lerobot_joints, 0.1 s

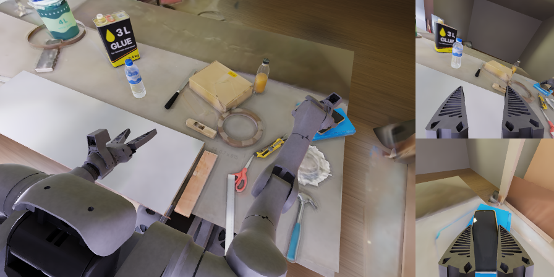R joints -26 -3 11 -62 20 -52 -38, 795 -430 56, 62 -42 -66, -56 -83 -1, 72. L joints 142 -18 -9 -168 -18 31 -11, 354 253 143, 93 -1 -36, 12 -93 34, 119. Camera 1 -173 836, 51 21 -83, 40 -92 1
{"right_j1.pos": -26.3, "right_j2.pos": -3.2, "right_j3.pos": 10.5, "right_j4.pos": -61.9, "right_j5.pos": 20.3, "right_j6.pos": -51.5, "right_j7.pos": -38.2, "right_grip.pos": 60, "left_j1.pos": 141.6, "left_j2.pos": -17.8, "left_j3.pos": -8.9, "left_j4.pos": -167.8, "left_j5.pos": -18.1, "left_j6.pos": 31.4, "left_j7.pos": -11.5, "left_grip.pos": 99}

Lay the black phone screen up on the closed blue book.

{"right_j1.pos": -26.3, "right_j2.pos": -3.4, "right_j3.pos": 10.1, "right_j4.pos": -60.9, "right_j5.pos": 20.0, "right_j6.pos": -50.4, "right_j7.pos": -37.8, "right_grip.pos": 56, "left_j1.pos": 141.6, "left_j2.pos": -17.8, "left_j3.pos": -8.9, "left_j4.pos": -167.8, "left_j5.pos": -18.1, "left_j6.pos": 31.4, "left_j7.pos": -11.5, "left_grip.pos": 99}
